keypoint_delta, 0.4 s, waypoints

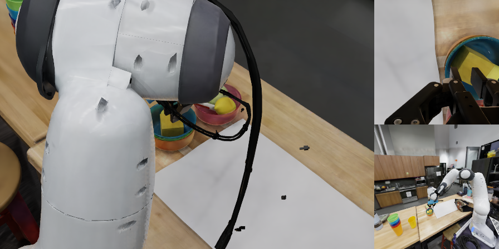R -33 839 855, 0 100 2, -55 -1 83, 23. Camera 965, 0 71 70, 100 0 0

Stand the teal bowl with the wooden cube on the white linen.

R471524578496499497502500491
